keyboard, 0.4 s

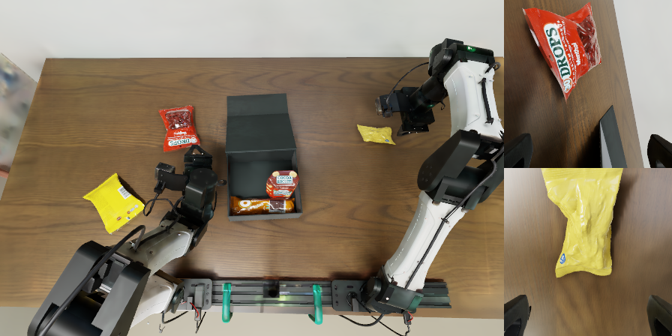R 404 696 386, -8 100 1, -3 -1 100, 77. L -167 690 274, -24 42 88, 24 -85 47, 71. Camera 792, -1 94 33, 100 2 0

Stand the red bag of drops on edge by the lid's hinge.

R> x1 L> a34 f17 w14 q7 l10 x12
